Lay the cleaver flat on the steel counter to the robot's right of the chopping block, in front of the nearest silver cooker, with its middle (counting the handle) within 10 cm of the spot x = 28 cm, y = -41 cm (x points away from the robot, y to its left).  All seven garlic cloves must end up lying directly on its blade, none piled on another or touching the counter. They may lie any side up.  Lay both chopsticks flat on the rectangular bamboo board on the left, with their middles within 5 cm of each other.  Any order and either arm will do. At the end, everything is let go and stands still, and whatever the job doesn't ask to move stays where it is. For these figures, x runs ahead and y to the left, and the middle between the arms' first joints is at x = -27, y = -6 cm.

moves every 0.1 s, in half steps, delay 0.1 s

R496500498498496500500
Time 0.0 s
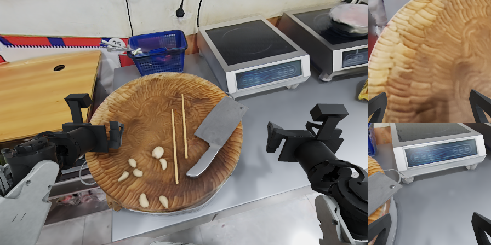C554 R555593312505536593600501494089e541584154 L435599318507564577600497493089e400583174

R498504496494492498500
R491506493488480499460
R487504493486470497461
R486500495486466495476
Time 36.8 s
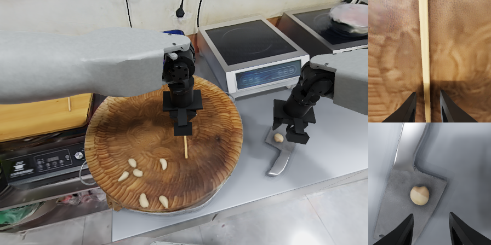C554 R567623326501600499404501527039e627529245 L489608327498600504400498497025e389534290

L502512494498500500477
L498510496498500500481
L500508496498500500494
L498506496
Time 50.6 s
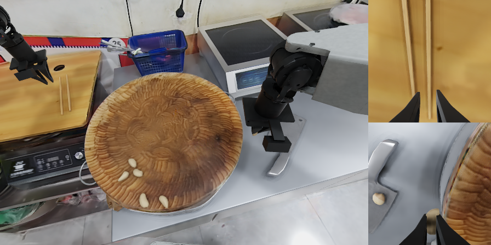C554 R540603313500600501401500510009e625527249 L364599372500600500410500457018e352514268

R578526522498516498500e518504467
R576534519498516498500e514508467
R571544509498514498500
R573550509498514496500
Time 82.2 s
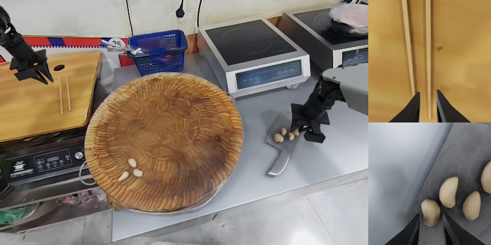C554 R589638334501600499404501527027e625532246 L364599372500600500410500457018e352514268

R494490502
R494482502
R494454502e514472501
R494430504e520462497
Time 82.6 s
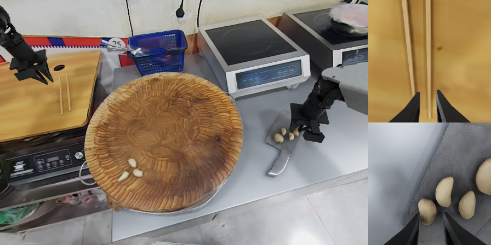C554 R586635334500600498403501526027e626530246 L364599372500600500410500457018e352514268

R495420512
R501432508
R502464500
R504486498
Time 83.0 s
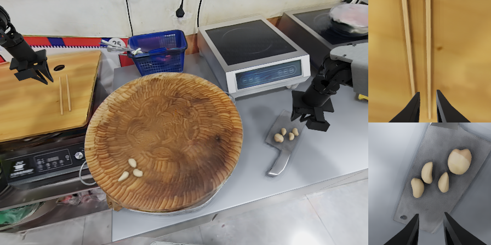C554 R583622336500600500403500526027e628526247 L364599372500600500410500457018e352514268

R510498497
R510502495
R512502495
R510500495
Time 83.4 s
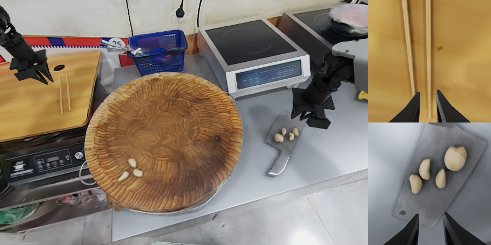C554 R584622337500600501403500526027e628525246 L364599372500600500410500457018e352514268

R506500496
hold
hold
hold
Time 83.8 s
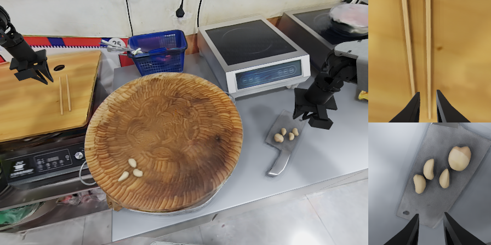C554 R585622336500600501404500526027e628525246 L364599372500600500410500457018e352514268

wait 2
R481486493
R465472489
R436448481
R420432476
R416426478502500502508
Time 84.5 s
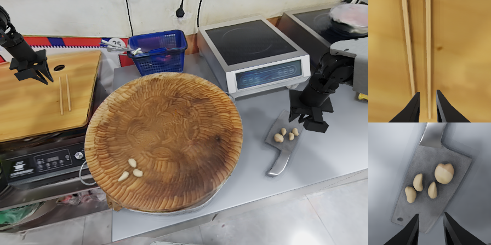C554 R574616329501600498404502527027e629524246 L364599372500600500410500457018e352514268

R423428486502502502508
R433444487502504502505
R435456485504504502500
R431468483502504502500
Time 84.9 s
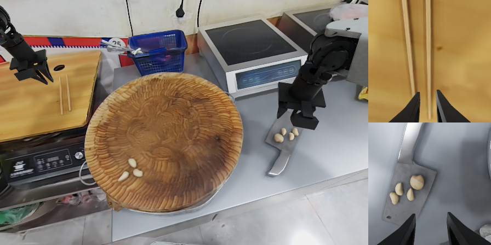C554 R561605325501600499405501531035e629522247 L364599372500600500410500457018e352514268

R424472481502504502500
R421480484502504502500
R410484482502504504500
R410490480e470532526
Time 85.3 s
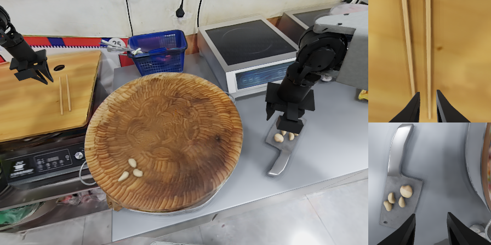C554 R551601321501600499407501536035e628523249 L364599372500600500410500457018e352514268

R412494478500502502500e468536526
R412504472500504502500
R412506470500504502500
R412502472500502502500
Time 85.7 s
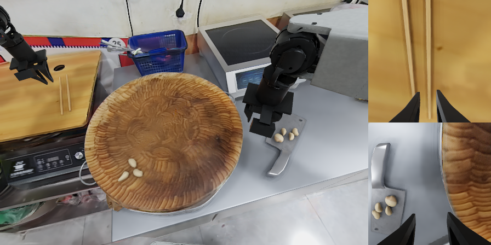C554 R537599317500600500409500541035e623527253 L364599372500600500410500457018e352514268

R414500476502502502500
R412500476502502502500
R412500472500502504500
R412500474500502504500
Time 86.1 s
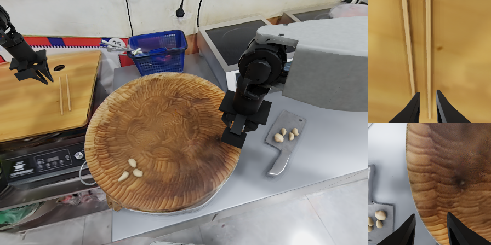C554 R523600312499600501411499545035e616532258 L364599372500600500410500457018e352514268

R414500474502504502500
R414498474
R412498472500502502500
R412498474500504504500
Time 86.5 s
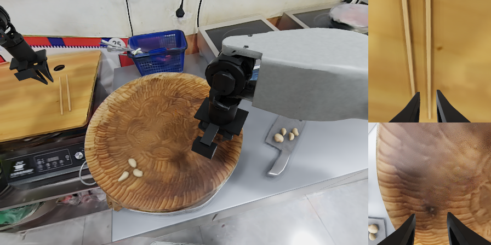C554 R509600307499600501413499549035e608537264 L364599372500600500410500457018e352514268

R412498476502504504500e445508542
R416500472502502502500e443504544
R416494478504502502500
R411484486504504504500
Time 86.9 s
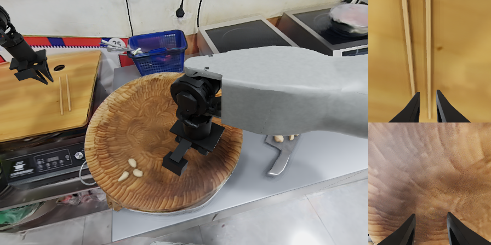C554 R495603300500600500415500553035e599540270 L364599372500600500410500457018e352514268

R412490482502504502500
R412494476502502502500
R414496476502502502500e431506537
R414498472502504502500e430504535
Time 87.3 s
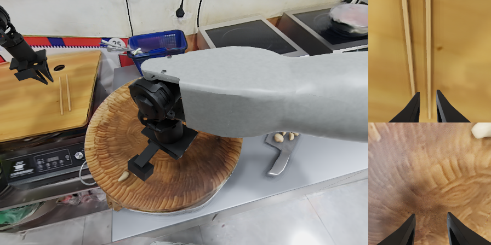C554 R479601296498600502418498557035e586543276 L364599372500600500410500457018e352514268

R416498474502504502500
R412490482504504504500
R416490482502504504500
R443494486
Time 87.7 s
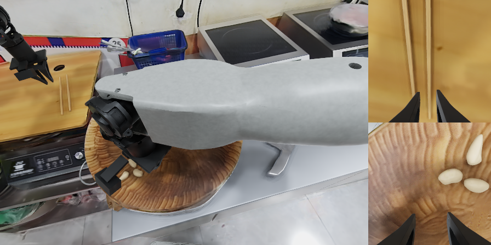C554 R465601291498600502421497561035e575545280 L364599372500600500410500457018e352514268

R451496486
R453498487502502500500e455500515
R449496488e453498515
R455494485
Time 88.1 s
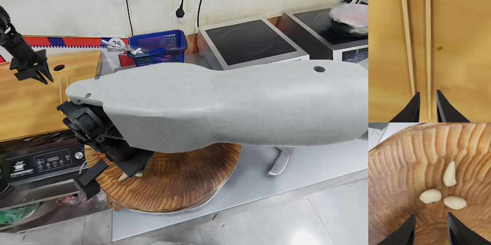C554 R458602287498600501422498562035e568546282 L364599372500600500410500457018e352514268

R464492495
R470494498
R472494498
R472494498
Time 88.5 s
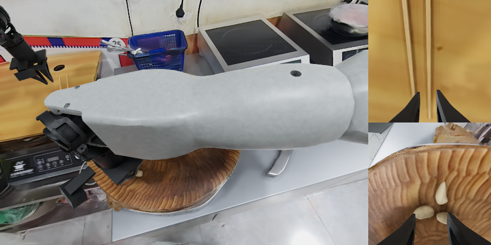C554 R453602286498600501422498562035e563547283 L364599372500600500410500457018e352514268

R474494498
R474494496
R476494496
R482494499
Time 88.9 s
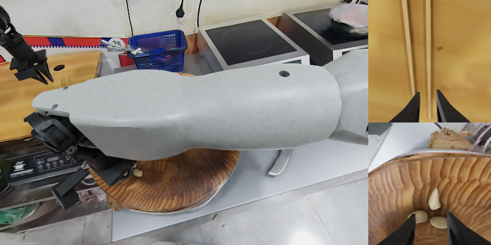C554 R450601285498600502422497562035e560547283 L364599372500600500410500457018e352514268

R488494501
R490496503
R490496503
R490496501
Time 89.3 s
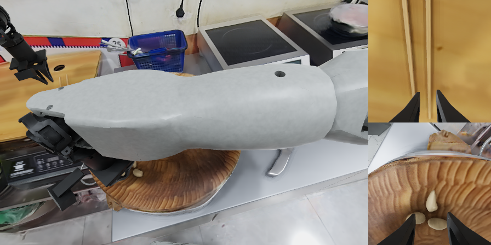C554 R450601285498600502422497562035e559547284 L364599372500600500410500457018e352514268

R494498500
hold
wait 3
R500508500500502500500
R502516502502504500500
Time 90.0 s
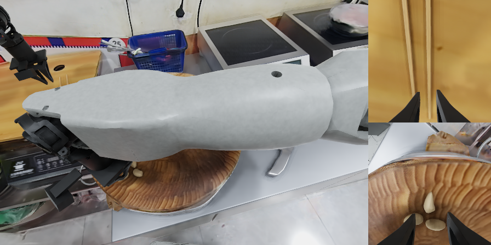C554 R449601285497600502422497562035e559547284 L364599372500600500410500457018e352514268

R504532500
R504544498500504500500
R506540494
R506528494
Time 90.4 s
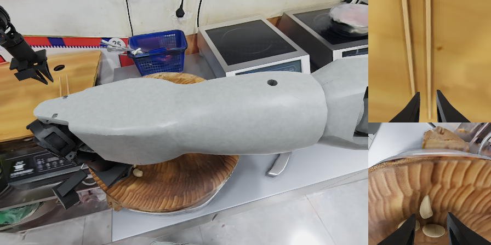C554 R449606286497600504423495564035e558549282 L364599372500600500410500457018e352514268

R504516498498500500492e503522482
R504514500500502500492e503522482
R506512496498502500474
R508508495498500498479
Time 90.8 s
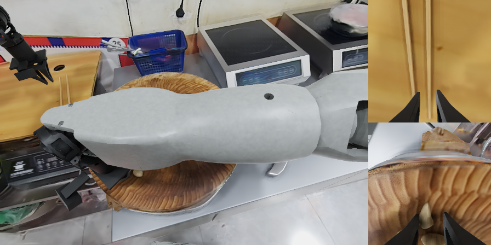C554 R448608286497600505423494564014e558552280 L364599372500600500410500457018e352514268

R508506497498500498492
R508506497
R508492497
R504476498e502498502
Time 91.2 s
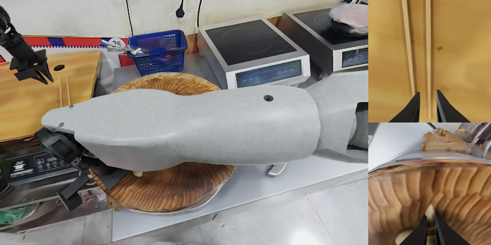C554 R448608286497600504423495564009e558552280 L364599372500600500410500457018e352514268

R500460500e503490508
R498452500
R500468502
R500486506
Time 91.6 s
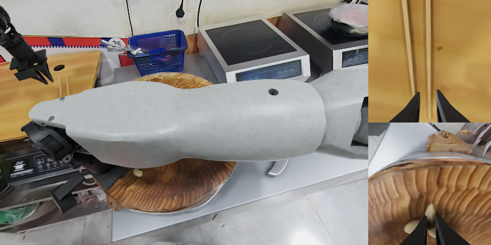C554 R449603285498600503423497564009e558551281 L364599372500600500410500457018e352514268

hold
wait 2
R510500503
R519500507
R543500517500496500491
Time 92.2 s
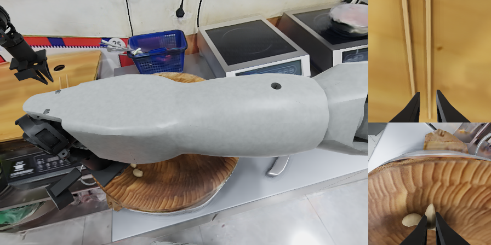C554 R449601286497600504423496564009e560550281 L364599372500600500410500457018e352514268

R562500528500494500491
R579502536500496498491
R579500538500496498491e574466499
R577498537500496498491e572464499
